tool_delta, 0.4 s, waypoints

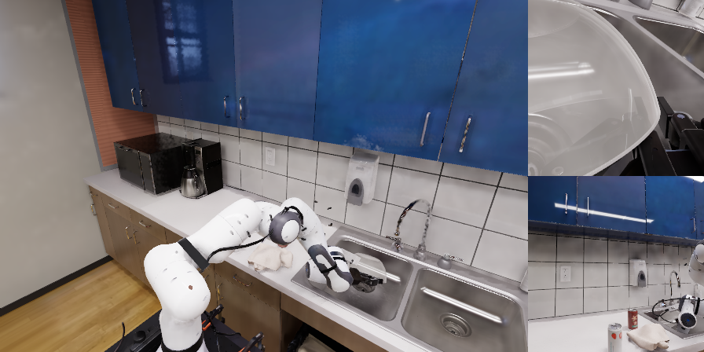R 507 877 960, 95 27 12, 23 -39 -89, 16. Camera 856, 0 37 93, 100 0 0

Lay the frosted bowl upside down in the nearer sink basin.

R463521477502480502513
